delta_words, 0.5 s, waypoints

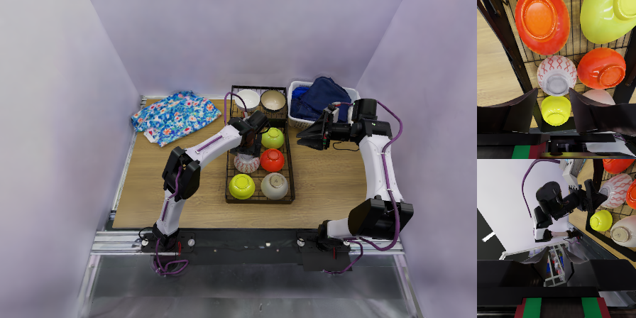R 209 619 435, -92 26 29, 24 97 -10, 30. L 36 847 510, 7 91 40, 99 -1 -14, 69. Camera 949, 1 87 49, 100 -1 0

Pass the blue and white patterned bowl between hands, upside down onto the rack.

R right 0 tipaway 0 close 1 L left 28 up 57 near 33 tipaway 1 tipright 1 open 1
